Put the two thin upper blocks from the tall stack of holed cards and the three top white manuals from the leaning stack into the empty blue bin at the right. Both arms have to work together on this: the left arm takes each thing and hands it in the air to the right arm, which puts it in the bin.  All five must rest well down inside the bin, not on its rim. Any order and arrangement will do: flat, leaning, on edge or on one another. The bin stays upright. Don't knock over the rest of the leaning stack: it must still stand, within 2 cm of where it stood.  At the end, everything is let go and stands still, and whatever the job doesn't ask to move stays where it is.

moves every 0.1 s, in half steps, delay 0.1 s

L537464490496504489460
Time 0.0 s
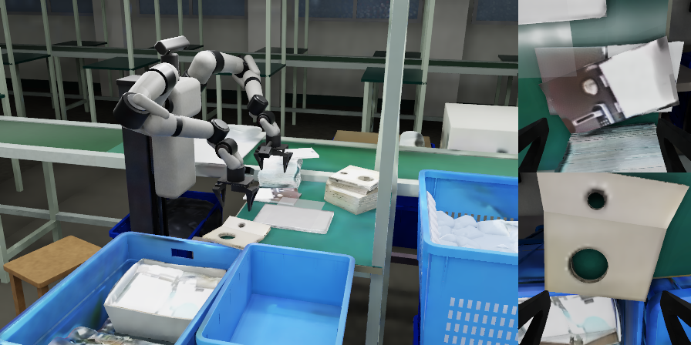C520 R480674649500600500593500463089e411586617 L511672733500600499407501536089e481585804

L577426482493506475460
L612412486491506469460
L619422498491506471460
L626446517495504474460e492468496
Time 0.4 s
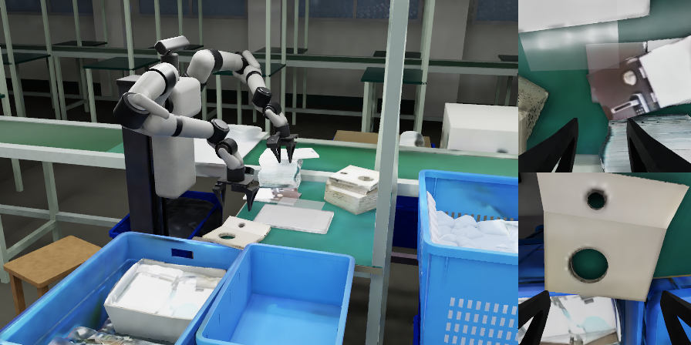C520 R480674649500600500593500463089e411586617 L525661729514599492410516540032e481582804

L630456522493502475476e498476494
L637456524491502476500
L633460519492504478500
L632470523492504479500
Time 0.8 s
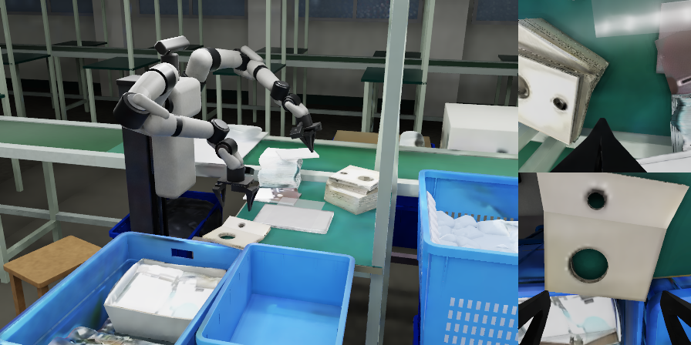C520 R480674649500600500593500463089e411586617 L551653733530595487415532541000e481579803

L631476524492504479500
L578486514495502487500
L525496504
L498500494
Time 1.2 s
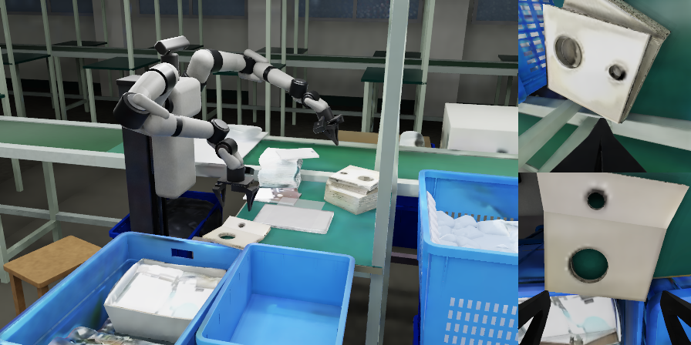C520 R480674649500600500593500463089e411586617 L572648737540590483419543540000e485582801

hold
hold
hold
hold
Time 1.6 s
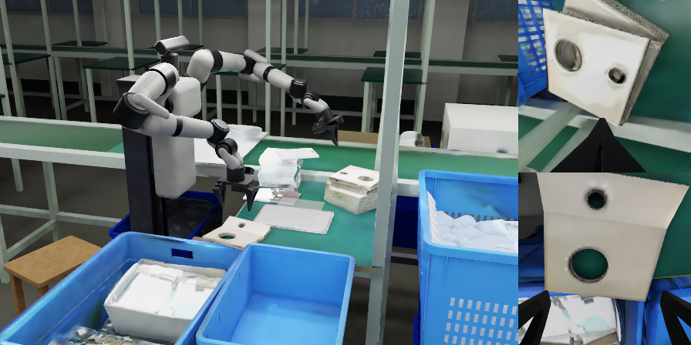C520 R480674649500600500593500463089e410586617 L571648736540590482419543540000e485583801

R507496497498498494464 L537524520490480502500
R515494494498494488464 L573548541480460503500
R520490490496492484477 L589570556474448505500
R518490491496492484500 L581576551472450506500
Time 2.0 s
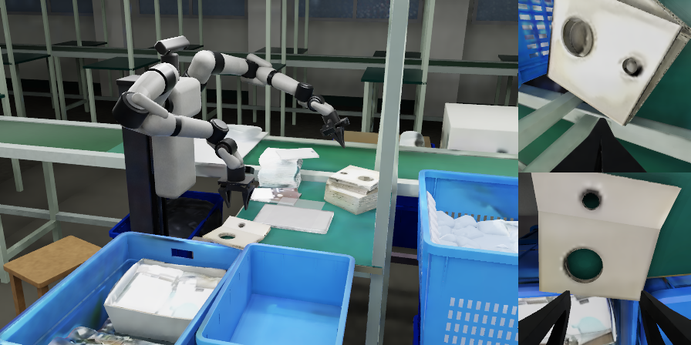C520 R481673648504600500594496465053e410585617 L581653742543588482414546522000e488588799

R520490490496494482500e492474507 L580572543470450507500
R520492490496494482500e495470508 L581572545470450507500
R519488489496494484500 L577574540472454506500
R525486493496492484500 L573576535475456507500
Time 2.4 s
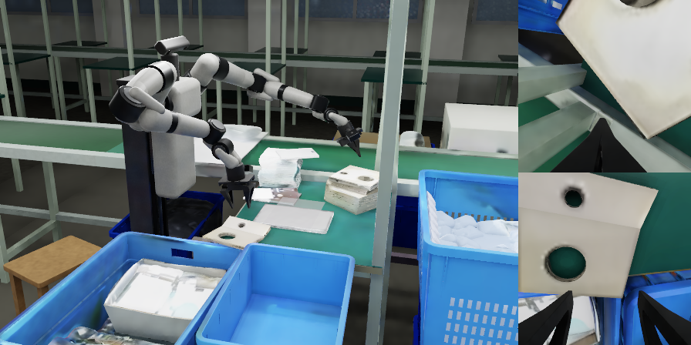C520 R485671647516599498594484470052e408581618 L599666753548586481412545483000e494601792

R520488490496492484500 L538582511483474506500
R519490489496494482500 L506584487491492503500
R517492489496494484500e495480508 L492558479
R517492494496492484500e497480510 L491534493
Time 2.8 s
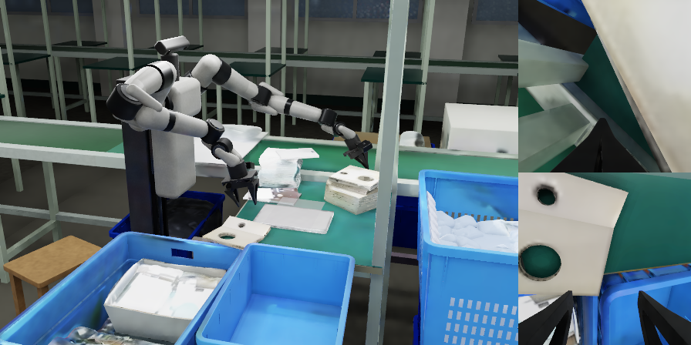C520 R489669645527596496593473475052e406579618 L605681755548585480415540465000e498611783

R524486489496492482500 L488504490
R526484490496492482500 L478496481
R520490486494494485500 L469498473
R520490486496494484500 L464506477
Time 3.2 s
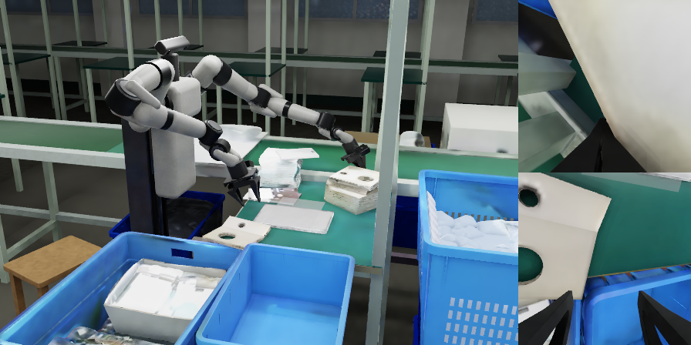C520 R493667644537593496591463481052e405577619 L603682751550584480416541465000e497613784

R519490489496494484500 L460508472
R517492487496494484500e498488507 L459510464
R519492489496494484500e500486506 L457512460
R522488490496494484500 L454514457
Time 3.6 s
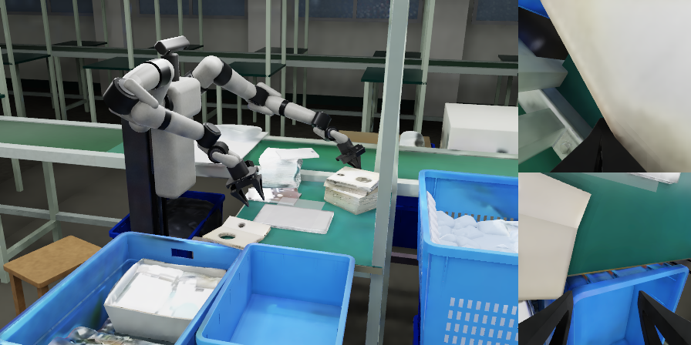C520 R496666642546589495587454486052e404576620 L598681748551584482417543464000e496612788

R525486497497492482500 L454514455498502505500
R521490494498492484500 L452516456498502505500
R520492490499492485500 L471514473496502508500
R519494489499492485500 L487514488496502508500
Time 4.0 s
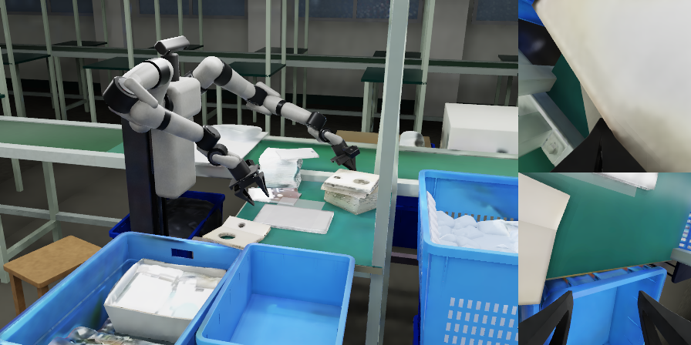C520 R500664642556583498583444490052e404575620 L592680743552583483418544464000e495612790

R522490490498492484500 L492498495496502508500
R522490492498492484500 L491478493498502505500
R522492492499492485500 L478482481
R522492492501492485500 L470490471
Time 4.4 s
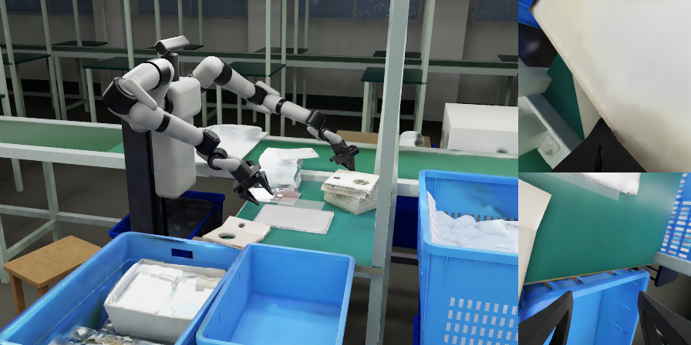C520 R504663641564577501577436495052e404576620 L590679742550585481416541464000e494611790

R523492494501492485500 L465496464
R522492496501492485500 L463500465
R524492495501490485500 L462504467
R525492499503490486500 L460508466
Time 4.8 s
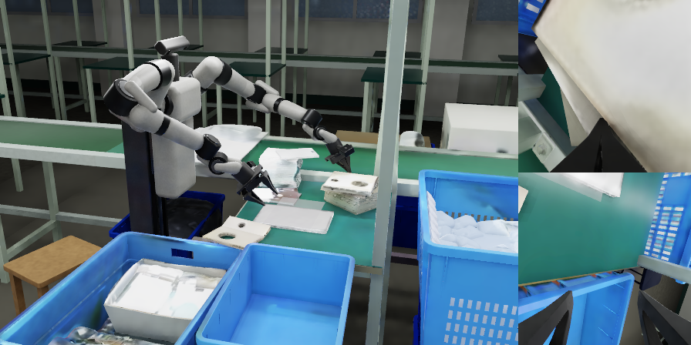C520 R508661639571570505571429498052e404577619 L585677736551584481417542464000e494610791

R525494499503490486500 L479506484
R525494499503488486500 L501504502498502505500
R525496499503488486500 L508468510
R525492499503490486500 L505428509
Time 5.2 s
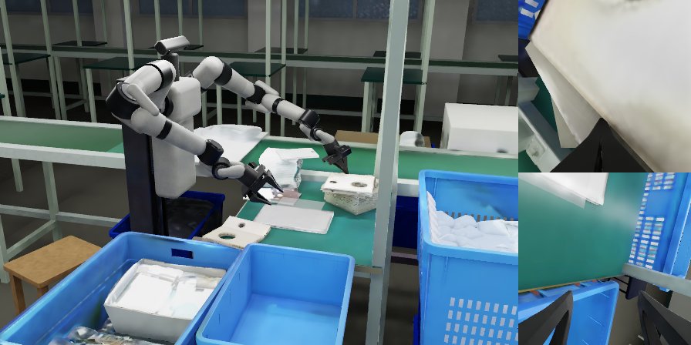C520 R512660639576564512564423501052e406579618 L582677734549585480416541464000e493610792

R524494502503490486500 L482422485508510486500
R524494502503490486500 L457442465513520472500
R526494501505488485500 L434476454516526468500
R524494502505488485500 L433490463519526470500
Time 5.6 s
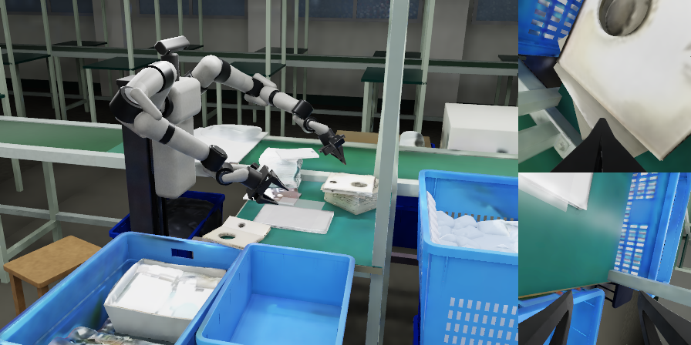C520 R517659638581556519556417503052e408582618 L577665728557579479418552475000e492604795

R523494500503490486500 L439482469520524467500
R524496502503490486500 L439474463518524468500
R525494504503488486500 L440472458518526468500
R524494502505488485500 L444466459517526466500
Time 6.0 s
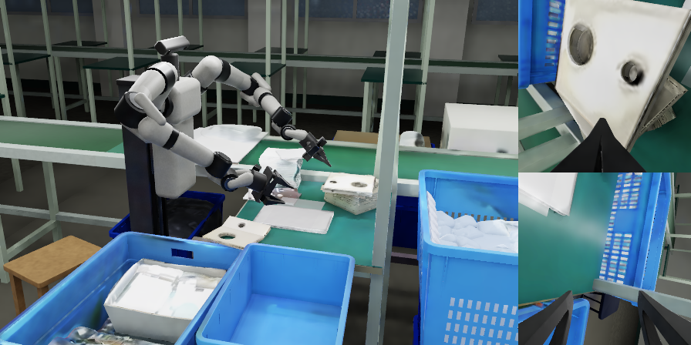C520 R522658638584547526548412505052e412586617 L562663720569568476429571498000e489603798

R524494502505490485500 L444464459519524465500
R524496502503490486500 L443466457519524465500
R515498505504492492500 L470474471509516478500
R505500502e499516496 L494480485501506491500
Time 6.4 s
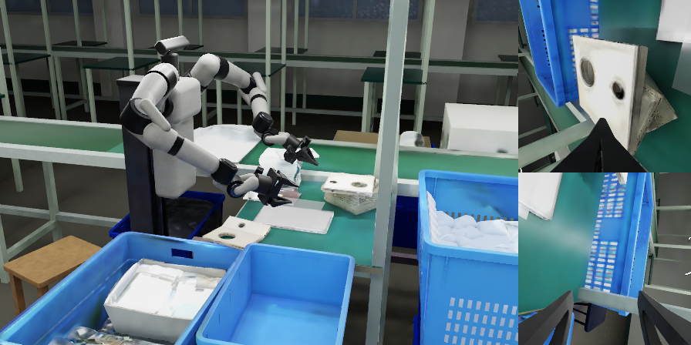C520 R526657638586539533540408505052e415590616 L550659712578556471447583518000e489601797

Re492510496 L511486500
R496502501 L508492504
R496504501 L508494504
R497504503 L508494504
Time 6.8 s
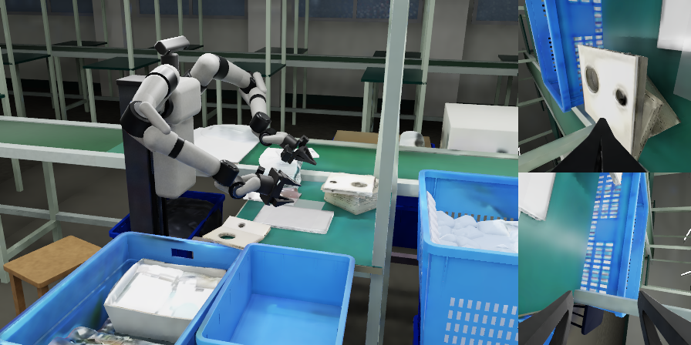C520 R527656637587537533538408504052e415591616 L549658710578554469449584519000e489601797

L505496502
L503498503
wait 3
L495530481496484484540
L487560460493470470540
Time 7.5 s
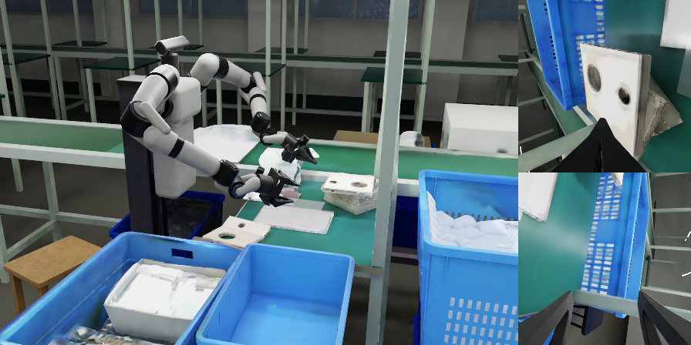C520 R527656638586537534538408505052e415591616 L551656711581551472452586518004e489604795

L463596435488472473540
L459602436486476475521e459690408
L485580459491482476508e445648433
L492576473494488483500
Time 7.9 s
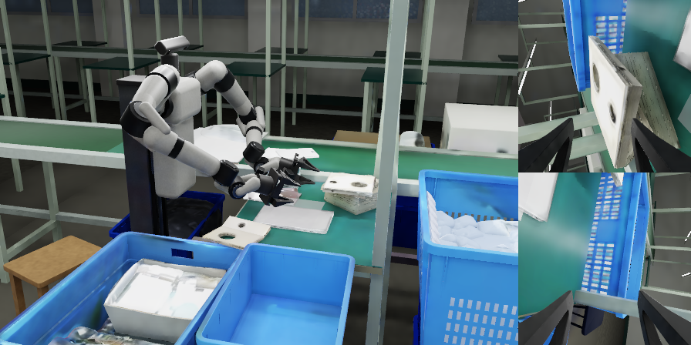C520 R527656638586537534538408505052e415591616 L550669703595528487472596505048e488632780

L512552487496496489500
L530528493497500491500
L539510496497502493500
L542504499498500494500e486522490
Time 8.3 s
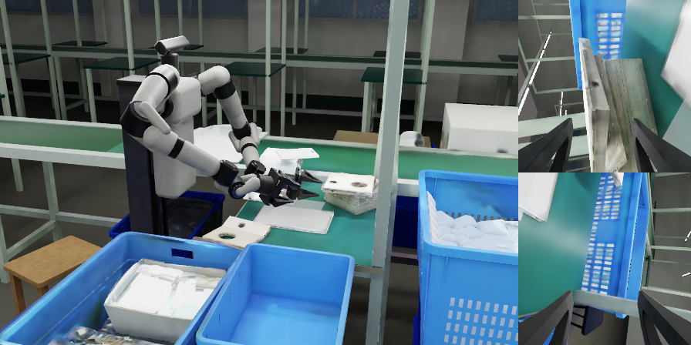C520 R527656638586537534538408505052e415591616 L554677701598519490481598502048e482645774

L542506497499500496500e483526489
L539512496497500499500
L518516496
L503508497
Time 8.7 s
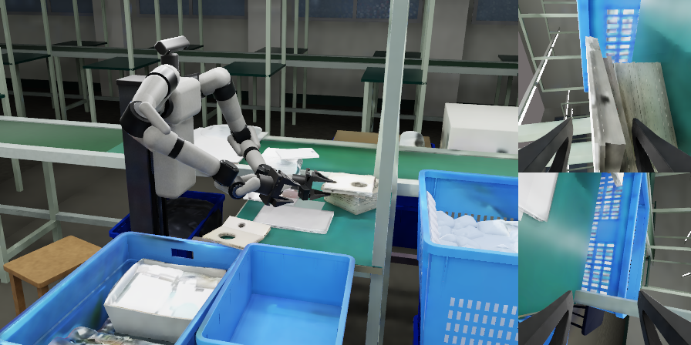C520 R527656638586537534538408505052e415591616 L564677702599514491486599502048e480647772

L493506494
L493506494
L493506494
L493506494
L494506496
L497504497
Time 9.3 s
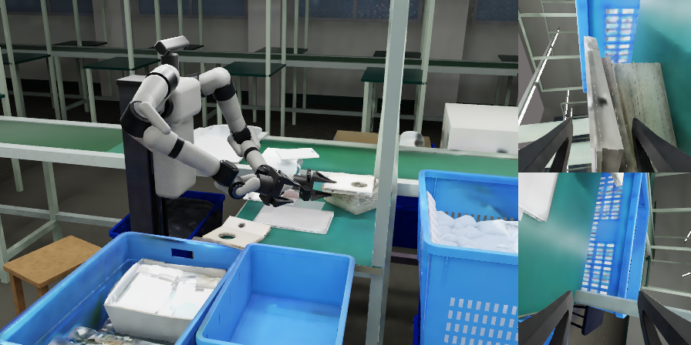C520 R527656638586537534538408505052e415591616 L564678702599515491486599502048e480648772

hold
hold
hold
hold
R508496510501500497500 L500500500500500500460
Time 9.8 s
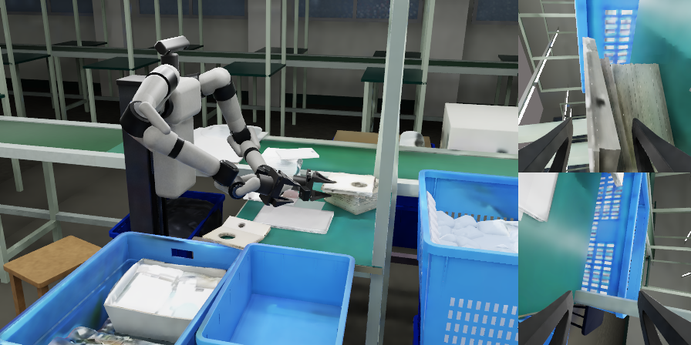C520 R527656638586537534538408505052e415592616 L564678701598515491485599501048e480648771

R515494518502500495500 L500500500500500500460
R521492527504498492500 L500500500500502500464
R521492528505498492500 L500504500501500502481e479520501
R522488526505500490500e505532496 L497476499501504502482e487508516
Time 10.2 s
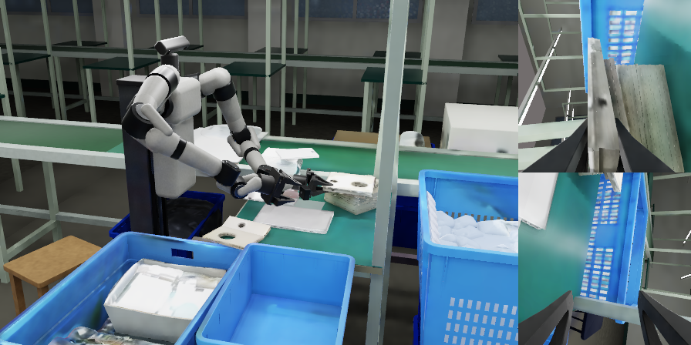C520 R528656642586536536537407504052e416593616 L564676701599513490488599501018e480648772

R524488523505500490500e503536497 L490454497498508505483
R518496525506500493500 L486440490499522503483
R517504522505500496500 L487440481498532501484
R522496524504500492500 L485444478495542498490e497468567
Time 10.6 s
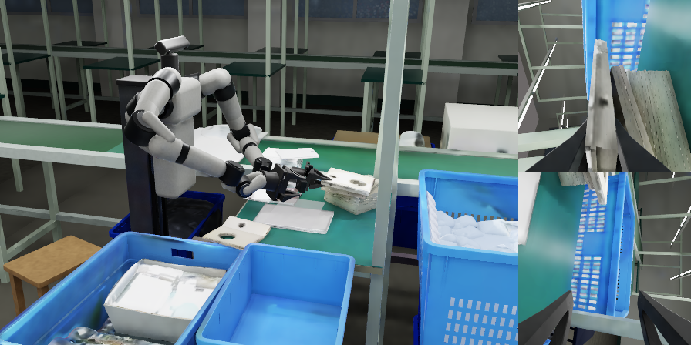C520 R532654647588529538531405501052e417598616 L562670699596518481482598501016e480646778

R524492523505500492500e506536500 L485444476494546496490e491468567
R524490519505502492500e504542500 L481450477494548496490
R519496523506500493500 L480458480495548498490
R517500530506498493500 L482452479494548496490
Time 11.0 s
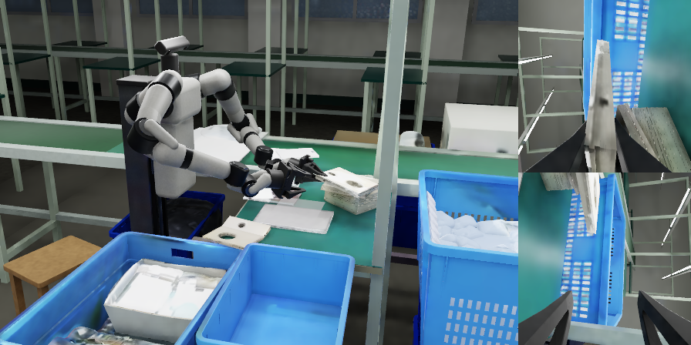C520 R536652651589523539526403498052e419604616 L556665693583520448478598502016e479639790

R519496527505500492500 L483446478493548494490
R523490521504500492500 L485442476493548492490
R524488519504500492500e505544507 L486440475493548492490e511468517
R544496522502502493500e518560513 L486446475493548494490e512476508
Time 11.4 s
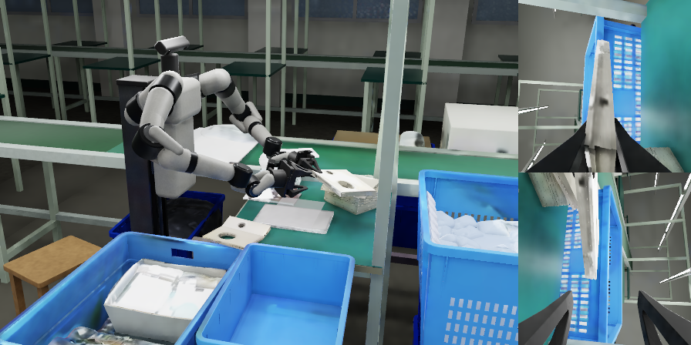C520 R539651657589519541523403496052e422609617 L550659687560518422476597504016e481630798

R554514531 L482452475494550496490
R559518538 L488470485496530495490
R561510526 L507474495499508492490
R551500517e532544524 L507478495499500492490
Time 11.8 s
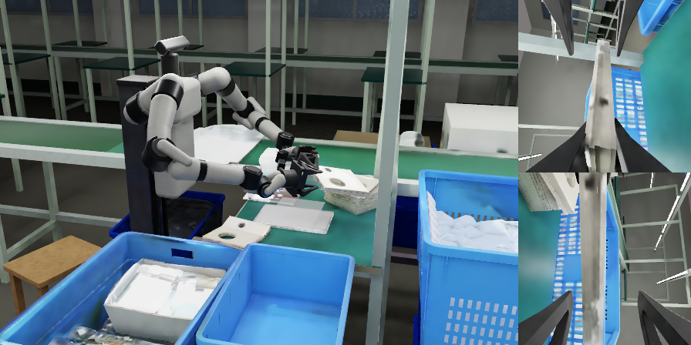C520 R549654663589517542521402495052e427619620 L547654684538515409476597506016e483627798

R539496513e523538521 L505480496499500492490
R520502508 L506480498499500492490
R507502508 L503482497500502494490
R503498497 L503482497500500494490e497506499
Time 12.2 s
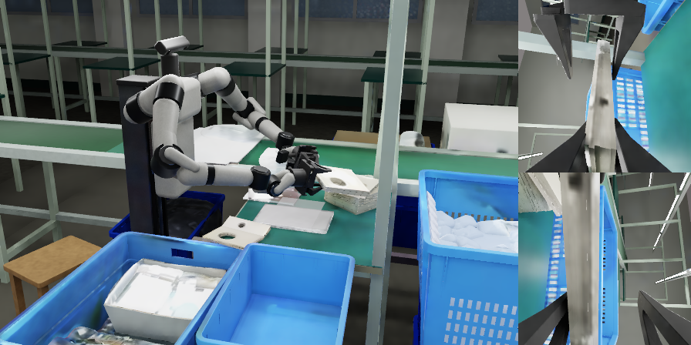C520 R555653665590516541520402495053e431624624 L547654684538515409476597506016e483627798

R504498494 L503486497e497508499
R504500494
R502500495 L496512501
R502498499 L499510503
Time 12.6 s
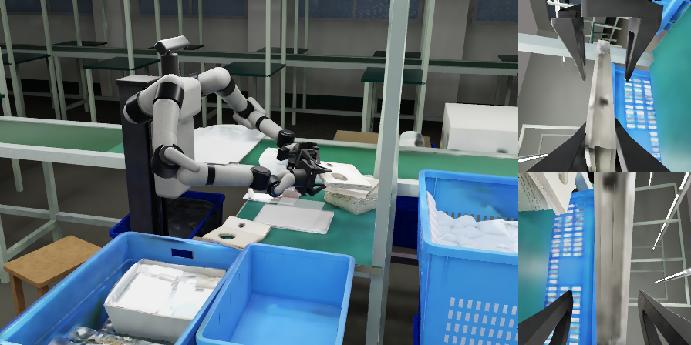C520 R555654665590517541520402495053e431624624 L548651683538513409479598505016e483628798

L501504502
hold
hold
hold
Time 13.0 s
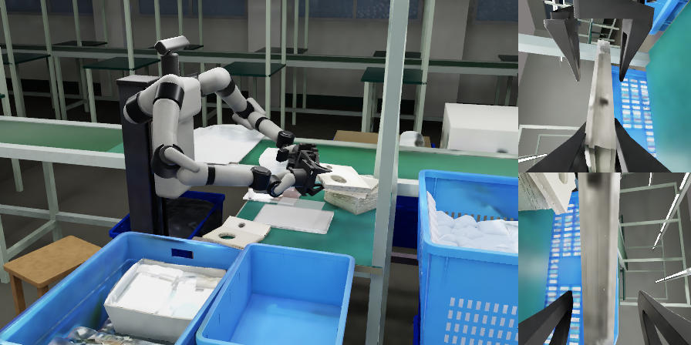C520 R555654665590517541520402495053e431624624 L547652683538514409478597506016e482628798

hold
hold
R500500500500500500460
R500500500500500500460
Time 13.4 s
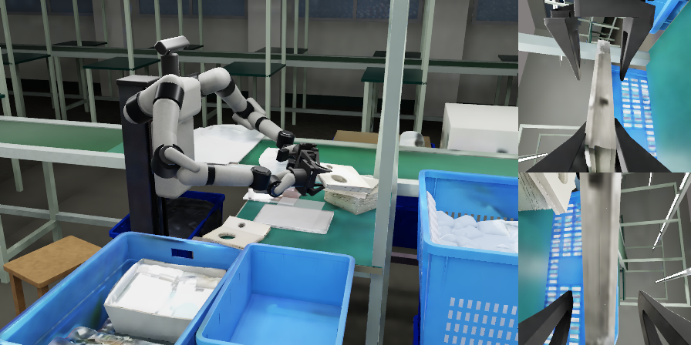C520 R555654665590516541520402495046e431624624 L548652683538514409479598506016e482628798

R500500500500500500460
R502498499502500499481
R502498499502500499484
R500498500502500499484
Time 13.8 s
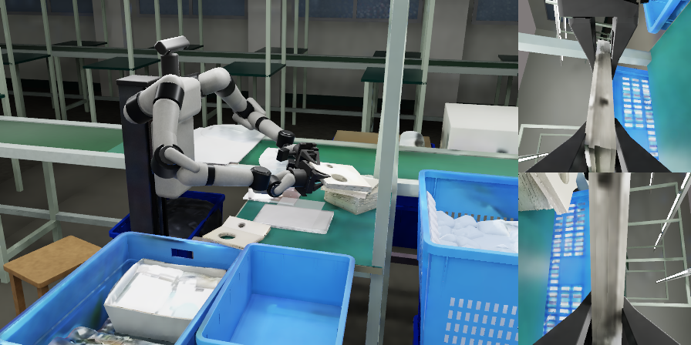C520 R555654665590517541521402495016e431624624 L548651683539513409479598505016e482628798

R500498500500500500484
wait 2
R499500496 L499502498500500500540
R500500494 L499502496500500500540
R475500456501506502490 L489500528503496501538
R451500420499514503490 L480496561503492503517
R439502395498526505490 L484508578509482507500
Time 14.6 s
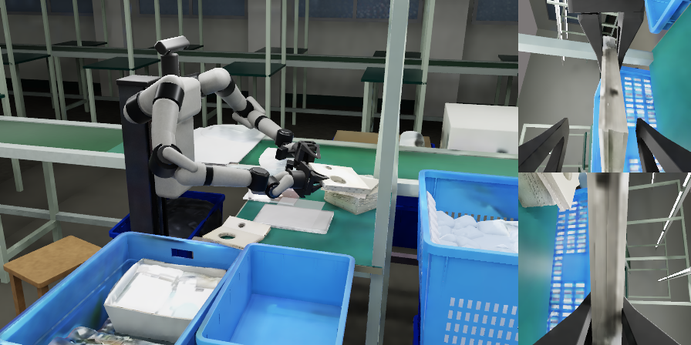C520 R552655660590518539522403494016e428623622 L546649685539513409480598505057e482626800

R442504396498534507490e428470471 L497522578514474508500
R445504405499542509490e435476479 L502522563517466511500
R446510413499548513490 L510526556518458515500
R447514415499550515490 L508530550521456516500
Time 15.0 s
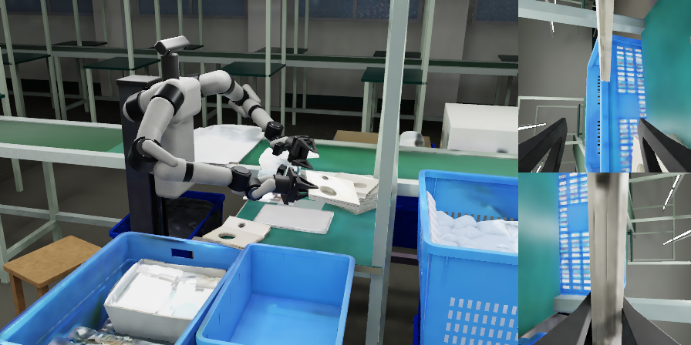C520 R542656640596524514526404489016e416617617 L546651699556522421474596509058e478616809

R448510417499548513490 L510530550521456516500
R448510417496548512490 L509528548520458514500
R448510417496550512490e480498497 L511524547520458514500
R448510419498550511490e487508500 L512520543518458513500e521500477
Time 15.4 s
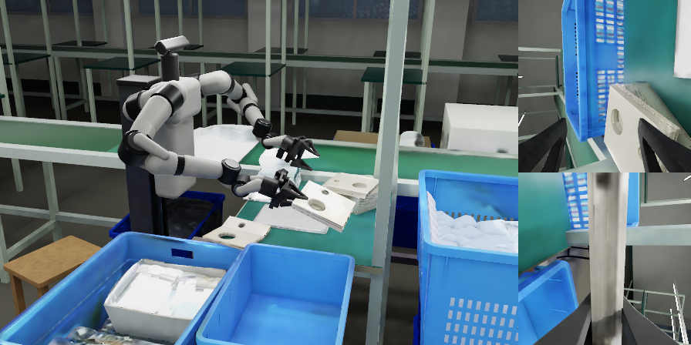C520 R532657622592533479530406481016e411612615 L549657710575540446461591513058e477615809

R447512421499550513490 L515512539517458511500e529498468
R450510418497550514490 L520506542518456508500
R454502417498550511490 L522506543518456508500
R460514421502546510490 L510508520509476507500
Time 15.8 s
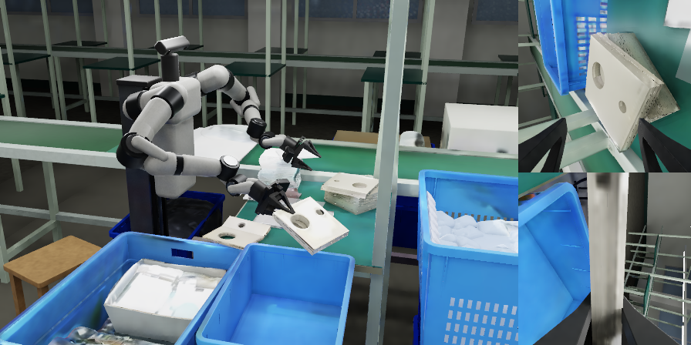C520 R521661605574542448531409471016e410615616 L551661720583551477450586510058e481616804

R464526420504544511490 L507498502503494501500
R465554417509542514490
R468568420514540514490e523550517
R473584422520538514490e529552521 Le507484497
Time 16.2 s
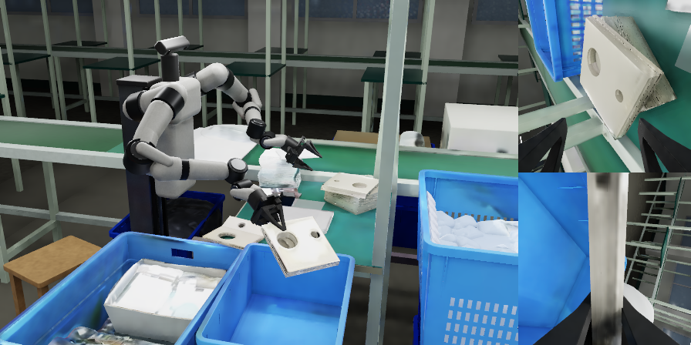C520 R514668588551550430527413458016e414620617 L552661721583553484448585509058e484617800

R478596425522536513490 L501502504e507482497
R484594433521530509490
R491586441517524506490
R499576458514518503490 L498504501
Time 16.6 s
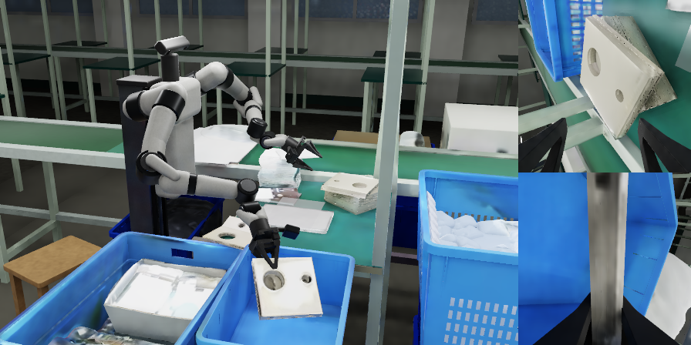C520 R507688572528564429523423440016e421629622 L552661721583553484448585509058e484616800

R502568465510512503490
R504562477503506501490
R508558486 Le507484497
R509530495 Le507484497
